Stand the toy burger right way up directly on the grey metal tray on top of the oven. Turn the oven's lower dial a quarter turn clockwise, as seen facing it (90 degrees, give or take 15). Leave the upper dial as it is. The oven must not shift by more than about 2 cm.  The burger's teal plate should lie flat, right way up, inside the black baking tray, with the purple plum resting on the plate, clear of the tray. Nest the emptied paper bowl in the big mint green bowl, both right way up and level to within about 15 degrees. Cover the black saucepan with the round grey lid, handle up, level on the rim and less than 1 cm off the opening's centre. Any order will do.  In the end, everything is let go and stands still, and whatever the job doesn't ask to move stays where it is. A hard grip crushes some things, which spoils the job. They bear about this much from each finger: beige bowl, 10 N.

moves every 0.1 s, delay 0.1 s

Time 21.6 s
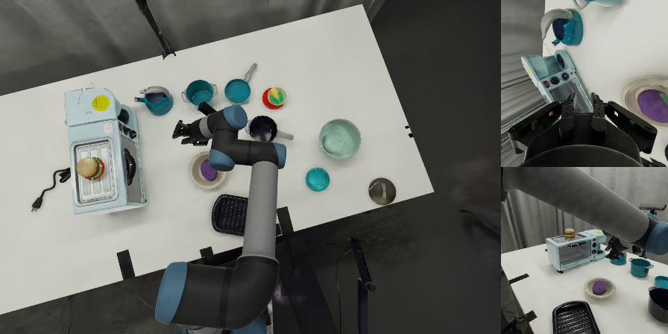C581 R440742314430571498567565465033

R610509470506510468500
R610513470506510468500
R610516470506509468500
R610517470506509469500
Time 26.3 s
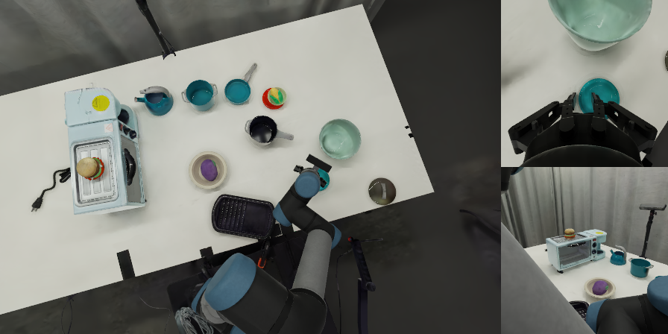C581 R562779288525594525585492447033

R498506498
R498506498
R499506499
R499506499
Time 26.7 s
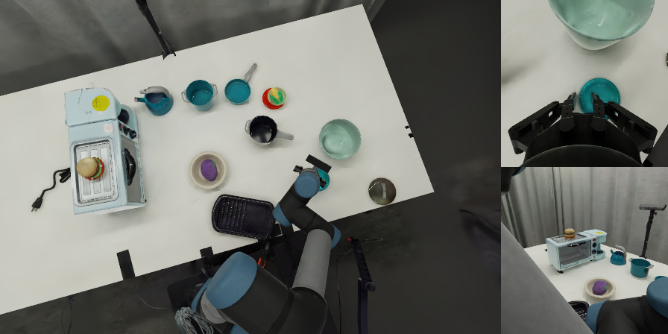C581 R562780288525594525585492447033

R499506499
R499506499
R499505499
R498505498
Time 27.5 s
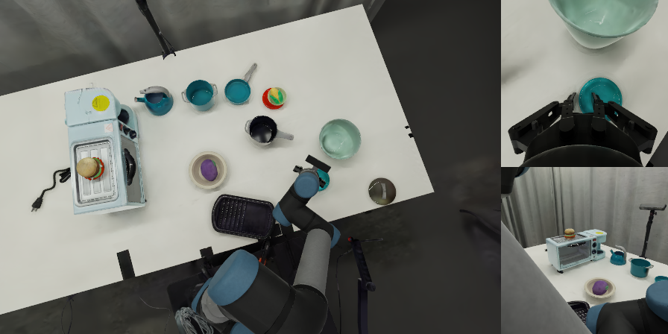C581 R562781288525593526585492447033

R500499500
R499498499
R499498499
R498497499
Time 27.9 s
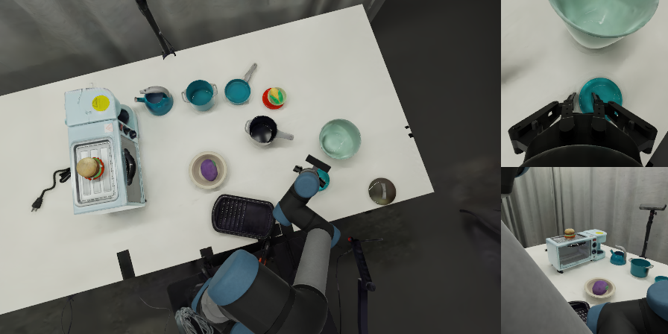C581 R562781288524594525585492447033

R499497499
R499497499
R499497499
R499497499
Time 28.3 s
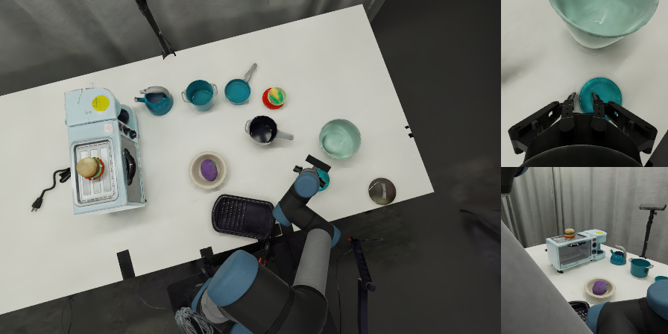C581 R562781288524594525585492447033

R499498499
hold
hold
hold
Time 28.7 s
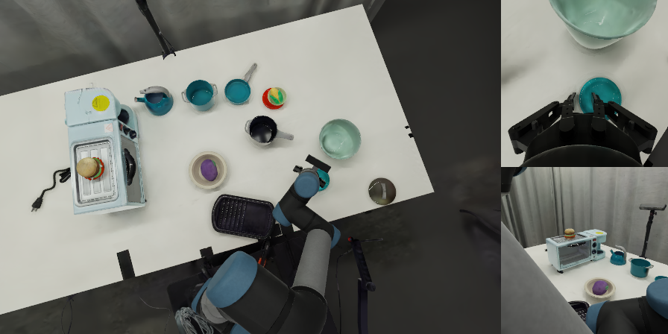C581 R561780287524594525585492447033

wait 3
R500500501501500500467
R500500501501500500467
R500500501500500500467
R500500500
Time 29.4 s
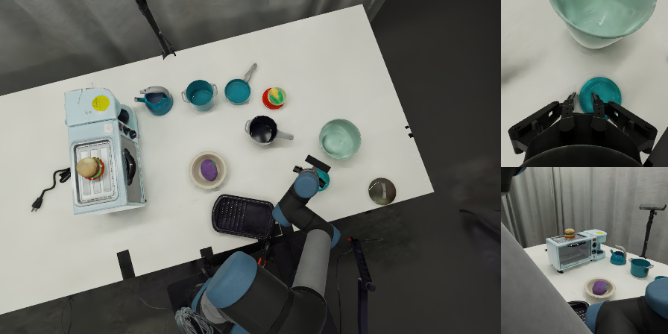C581 R561780287525594525585492447023

R500500500500500500478
R500500500500500500483
R496489498500500500483
R492479497500500500483
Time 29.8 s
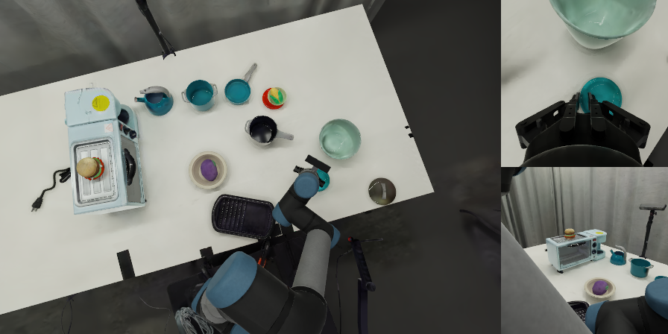C581 R561780287525594525585492447017

R481468492
R471461488500498500490
R452461480500496500490
R436462472500494500490
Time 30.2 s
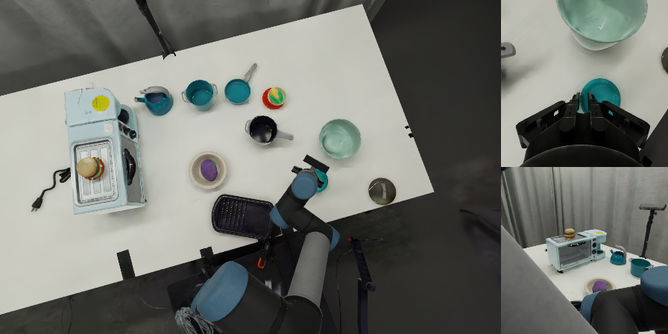C581 R556772285524594526585492448016

R422466465500492500490
R412469460500491500490
R407474456500490499490
R404478454500490499490
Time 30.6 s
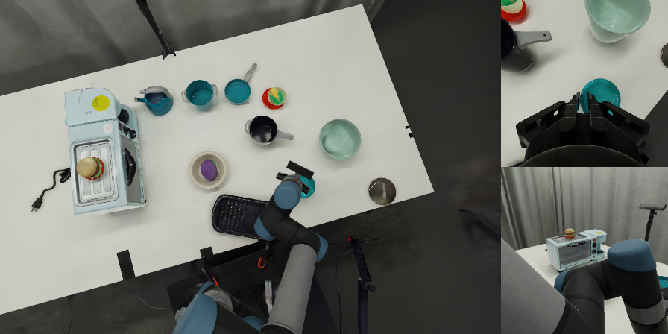C581 R537764277522594527588492454016

R403485451500490499490
R402491449500490500490
R403498447500490500490
R404503446500490500490
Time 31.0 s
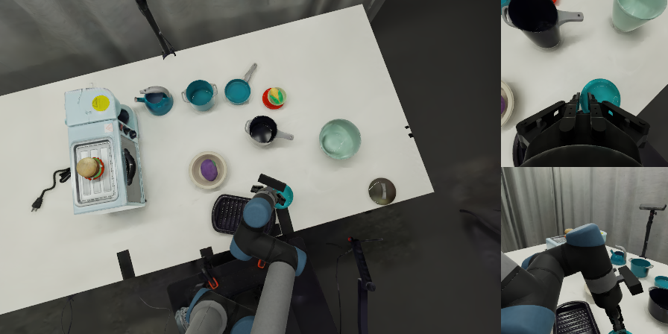C581 R511761264520593529592492462016

R409506447500490500490
R413508449500491500490
R428507457500492500490
R442507465499494500490
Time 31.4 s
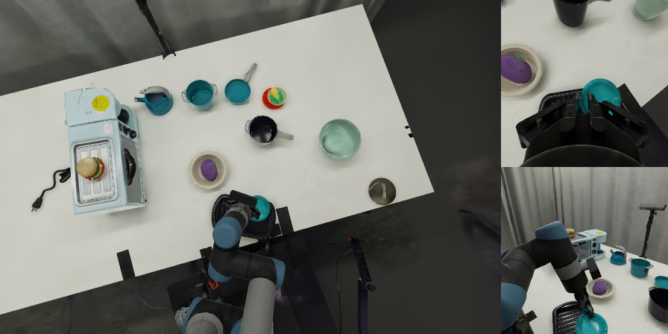C581 R490762253518593531595492470016

R461505476499496500490
R477503485
R488502491
R494501495
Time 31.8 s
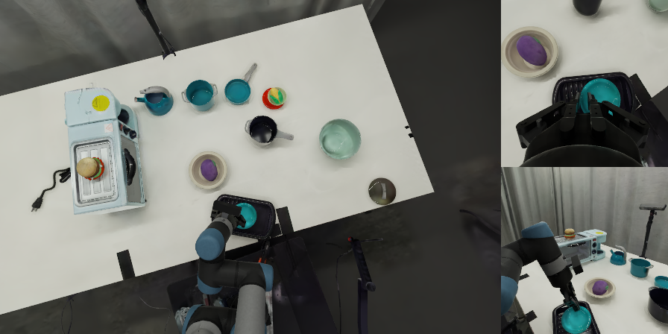C581 R482763248517594531596492472016

R498500498
hold
hold
hold
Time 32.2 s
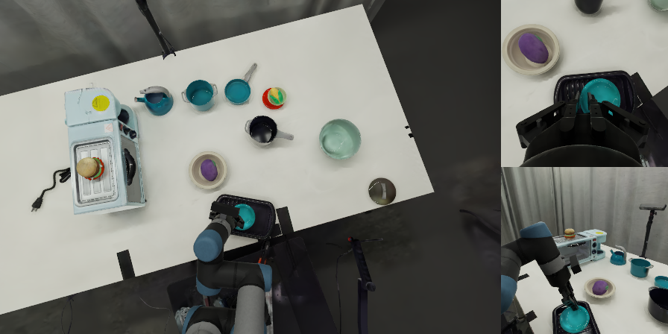C581 R482763248517594531596492472016

hold
R500510500
R500519500
R501530500
R501537500
R501540499
R501540499
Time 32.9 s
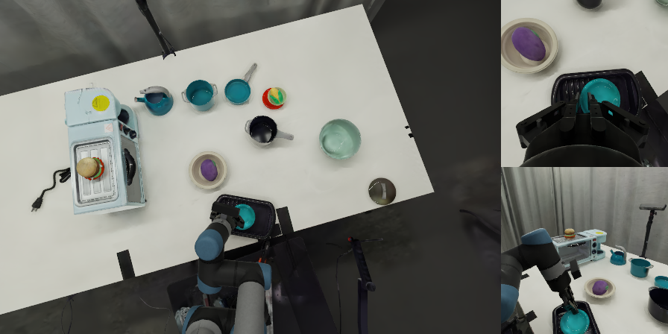C581 R482770248517594531596492472016

R501530499
R501521499
R501512500
R501507500
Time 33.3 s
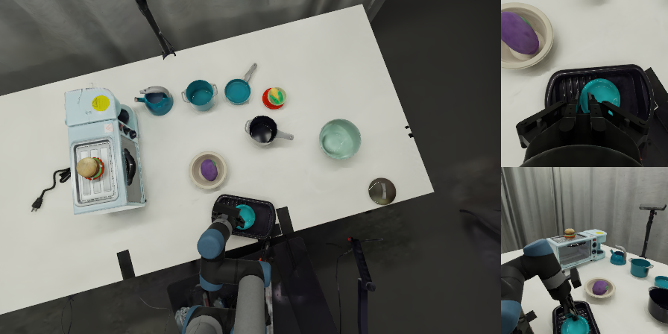C581 R482777248517594531596492472016

R500504500
R500502500
hold
hold
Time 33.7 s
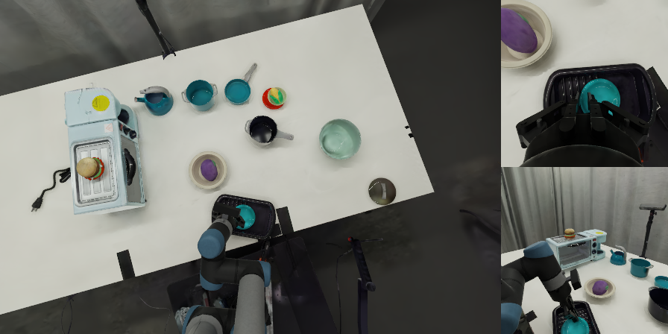C581 R482778248517594531596492472016

hold
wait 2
R500500500501500500514
R500500500501500500511
R500500500501500500511
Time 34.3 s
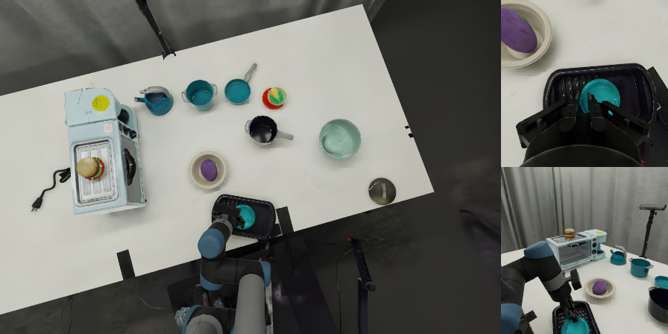C581 R482778248517594531596492472016

R500500500500500500511
R500500500500500500510
hold
hold
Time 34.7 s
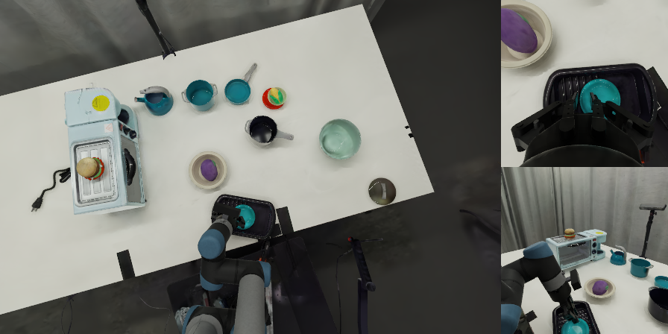C581 R482778248517593531596492472027

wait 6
R500489501
R500479501
R498464505500499500500
R496453510499498500500
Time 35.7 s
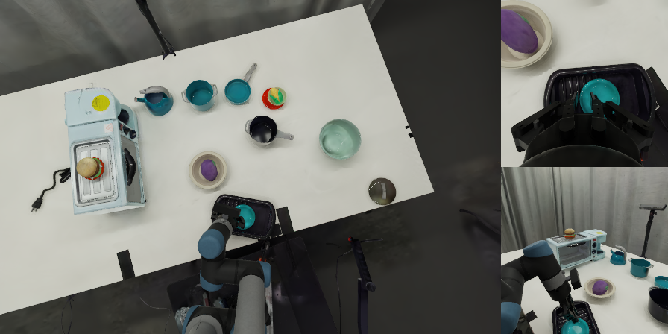C581 R482775247517594531596492472027

R485453527495489500540
R475457543490481501540
R464464559486473502540
R456469571483468503540
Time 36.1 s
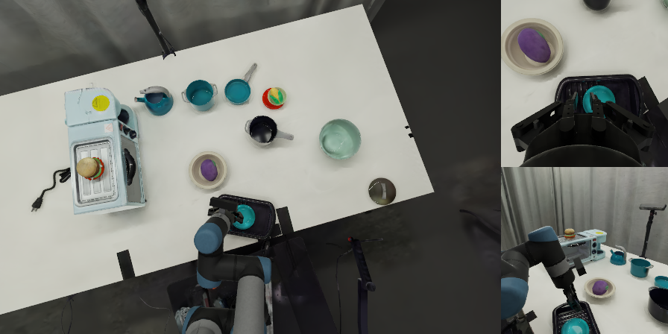C581 R478765255514595527598491482037

R451473578481465504540
R449476582481464504533
R450479579481465504518
R453481575482467503518
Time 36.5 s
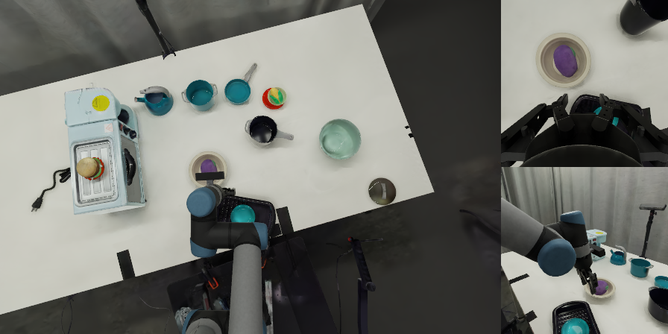C581 R467759274505599514599494512074

R460485562485472503511
R467488551488477502500
R478492534492485502500
R486495521495490501500
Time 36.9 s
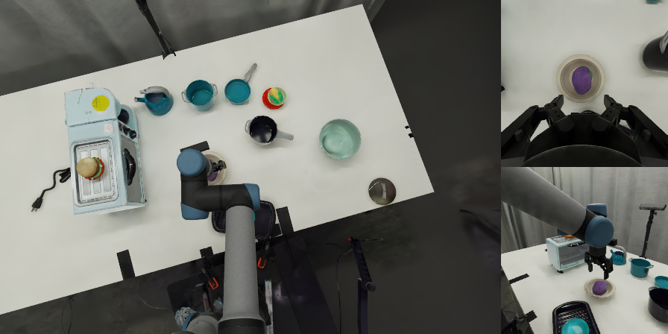C581 R458755288501600502594499535085

R492498511498495501500
R495499506
R497500503
R498500502
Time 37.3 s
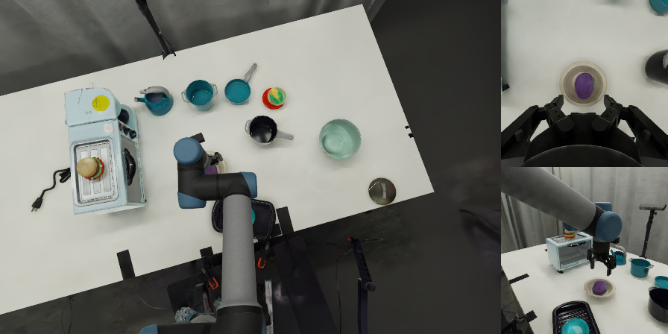C581 R457754291500600500592500539085

hold
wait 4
R500509499
R500518499
R500530499
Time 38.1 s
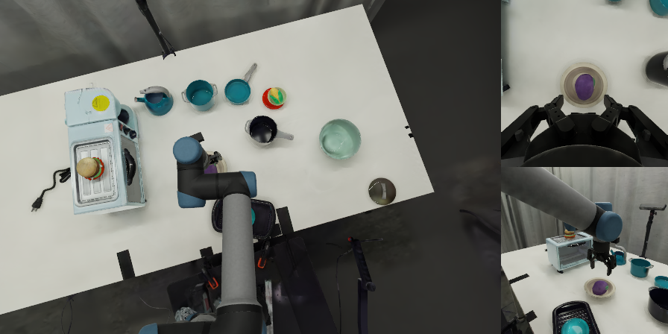C581 R456755291500600501592500539085

R500540499
R501547498
R501551498
R501548497
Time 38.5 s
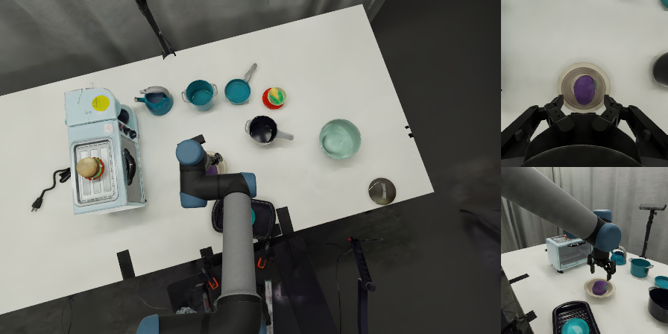C581 R456764291500600501592500539085

R501545497
R501532497
R501522498
R501513498
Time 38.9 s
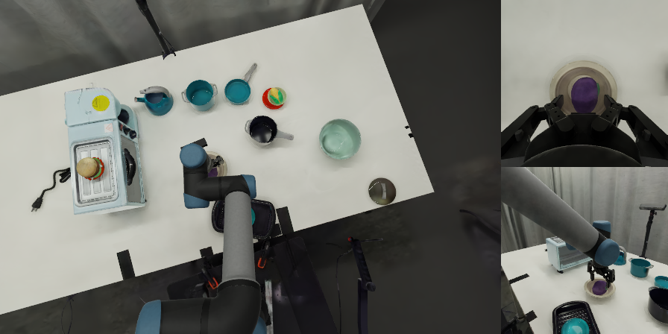C581 R456774291500600501592500539085

R501507498
R501504498
R501503498
R501502498
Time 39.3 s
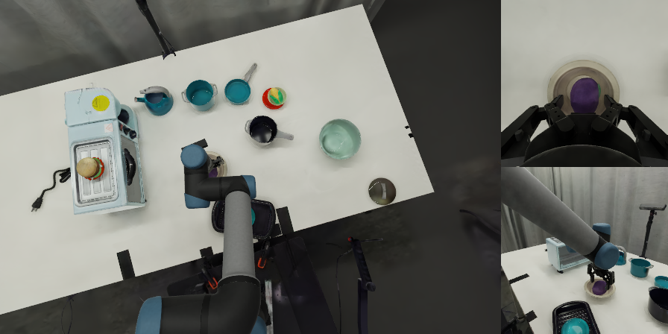C581 R456775291500600501592500539085

R501501499
hold
hold
hold
R500499500500500500460
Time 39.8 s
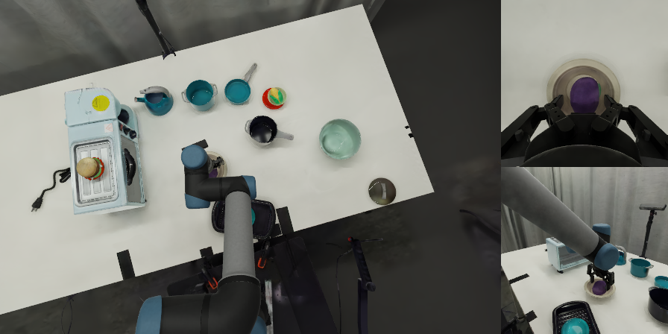C581 R456776291500600501592500539085

R500498500500500500460
R500497500500500500460
R500496500
R500495501500500500460
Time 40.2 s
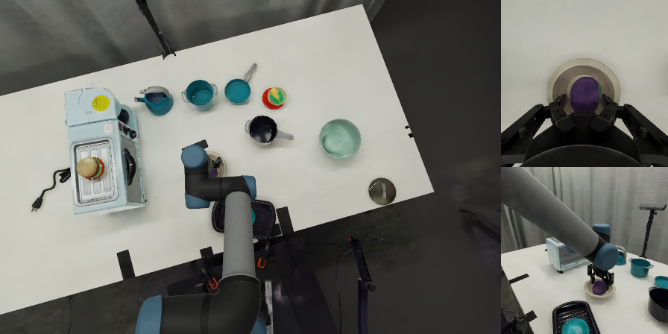C581 R456776290500600500592500539059

R500494501500500500460
R500483502500500500460
R499471502501500500460
R504455496501500500460
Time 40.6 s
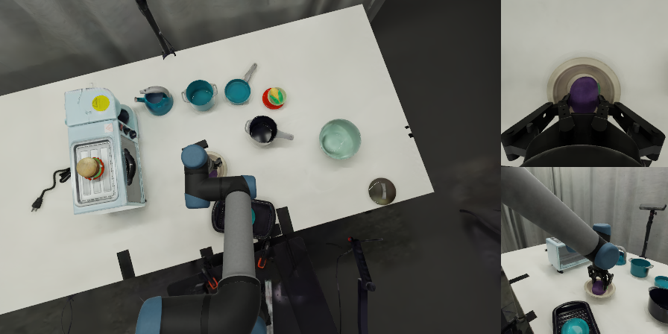C581 R456774290500600499592501539050

R510442489
R525449469
R539461451
R551477434
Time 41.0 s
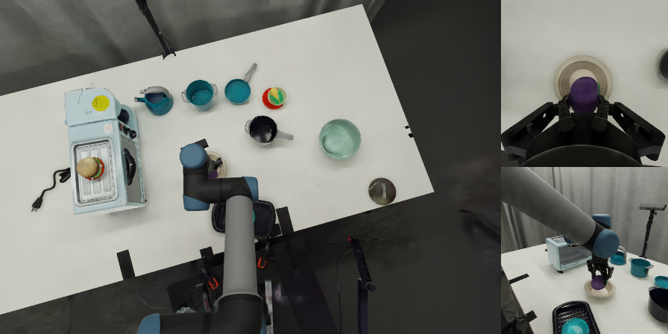C581 R460763286500600499592501539050

R558490424
R562498418
R564503415
R561505417
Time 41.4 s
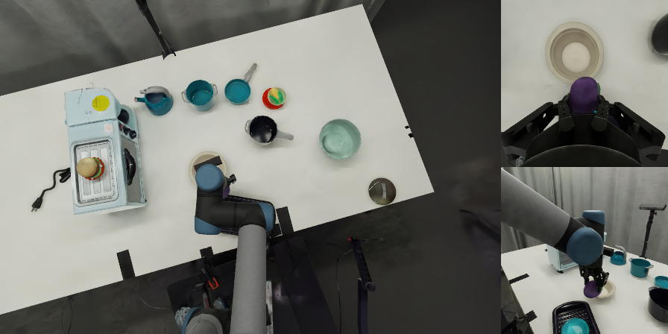C581 R477761265500600499592501539050

R559506420
R548505434
R539504446
R526502464
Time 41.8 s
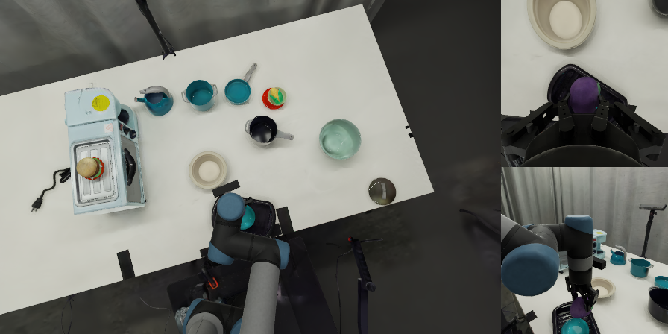C581 R488762249500600500592501539050

R515501478
R508500489
R504499495
R502499498
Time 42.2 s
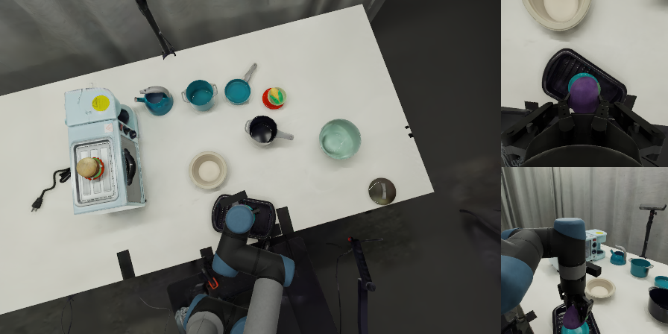C581 R492763244500600500592501539050

hold
hold
hold
hold
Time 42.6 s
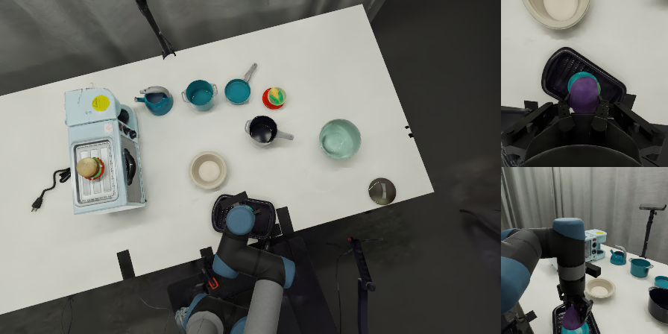C581 R492762243500600500592500539050

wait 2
R499508501
R499515500
R498523500
R498530500
R498531500
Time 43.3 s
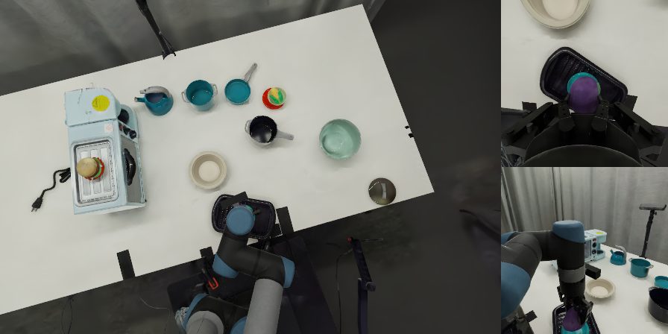C581 R492767244500600501592500539050

R498531499
R498524499
R498516499
R499510499
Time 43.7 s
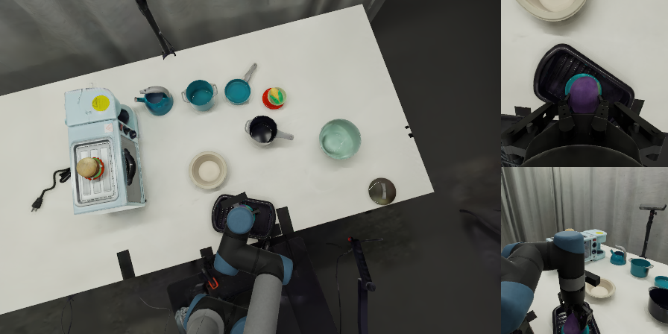C581 R492772244500600501592500539050

R499506499
R499504499
R499503499
R499502500
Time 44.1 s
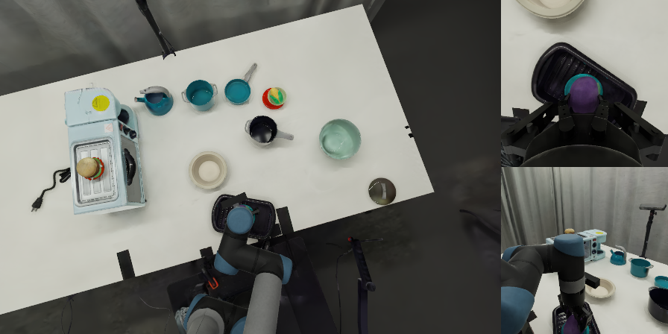C581 R492773244500600501592500539050

hold
hold
hold
hold
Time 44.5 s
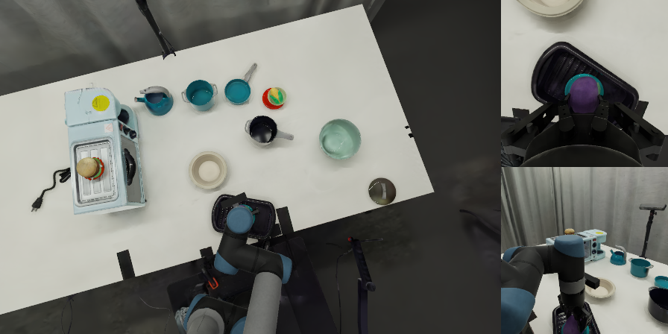C581 R491774243499600500592500539050

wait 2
R501499500500500500536
R501499500500500500536
R501499500500500500536
R501498501500500500536
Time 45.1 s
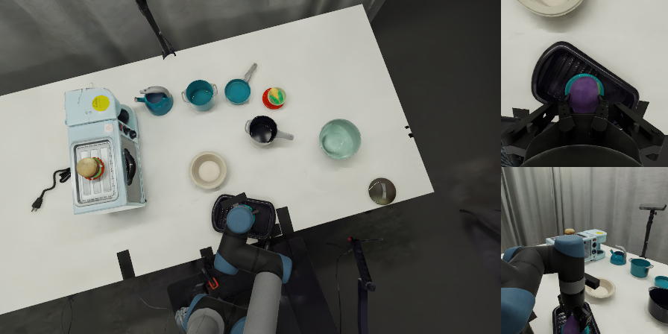C581 R491774243499600500592501539051

R501487501500500500534
R501476501500500499518
R499458502
R498444503
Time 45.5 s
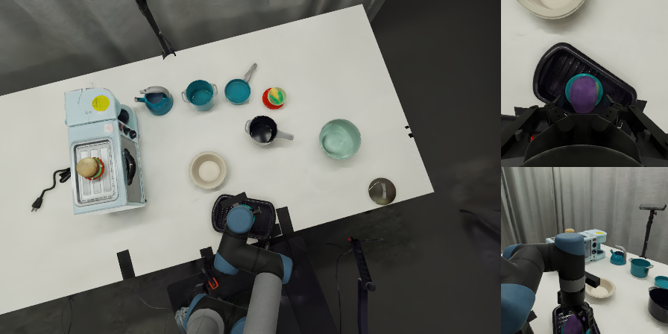C581 R492770244500600500592500539085

R484447518500507494460
R470454532499514488460
R454470550499522482460
R442484563498528477490
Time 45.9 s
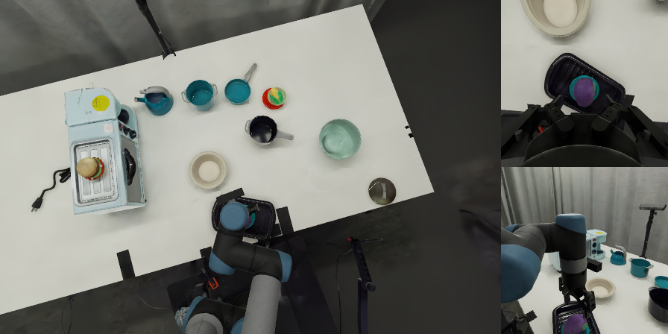C581 R488758249506600499594495532074

R433496571498531474460
R428503576498533472473
R425507578498534471487
R424509579497534470487
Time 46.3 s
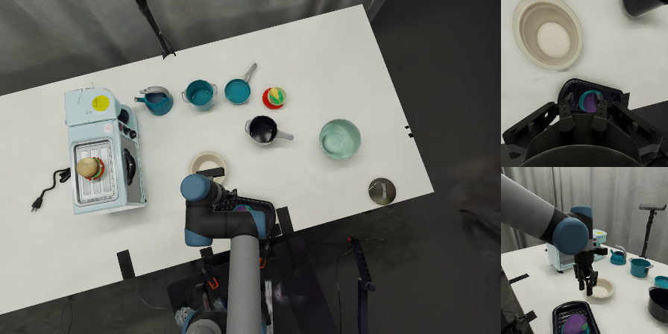C581 R472756266526596492597475507038

R423510579497534470494
R423510578497534470500
R423511578497534470500
R423511577497534470500
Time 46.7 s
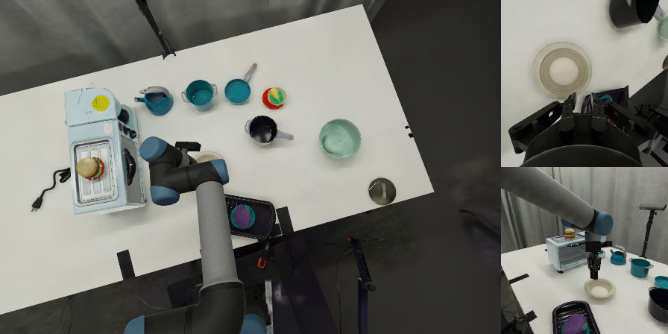C581 R454758286544587479586452481032

R433519568498532472500
R442528559498529474500
R462534538498521481500
R479538521499514487500
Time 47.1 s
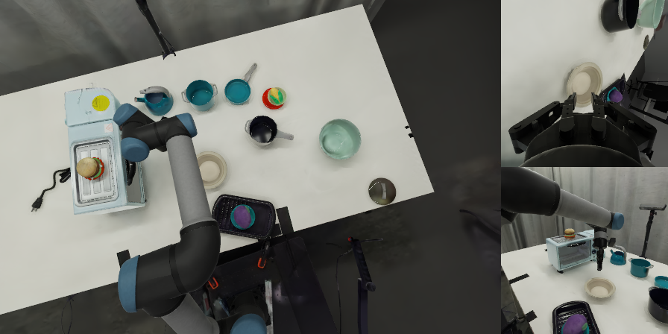C581 R438762303555576464565435462032

R491531509499507493500
R497523503500504496500
R499515501
R499509500
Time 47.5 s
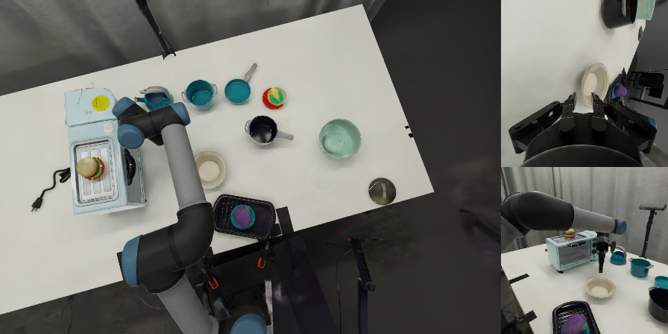C581 R436768305557572460559431458032

R499506500
R499505500
R499504500
R500503500
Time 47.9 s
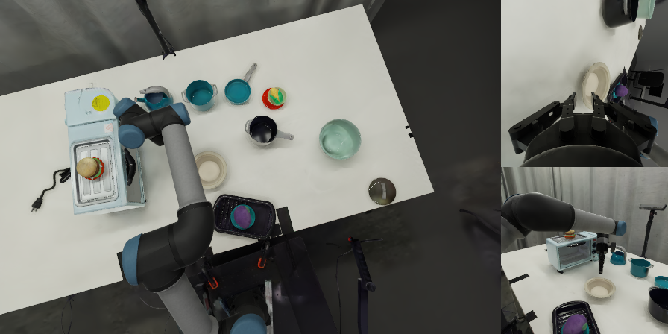C581 R436769305557572460558430458032

hold
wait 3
R504503496
R507507494
R511511491
